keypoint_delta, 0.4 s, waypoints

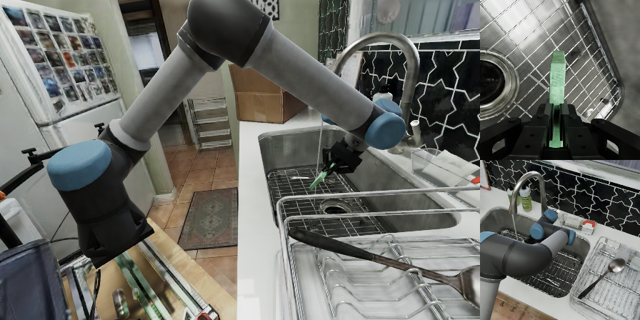R 271 425 710, -36 83 42, -67 -55 51, 6. Camera 378, -5 43 90, 99 12 0

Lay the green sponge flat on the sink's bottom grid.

R467601530489468548508467546
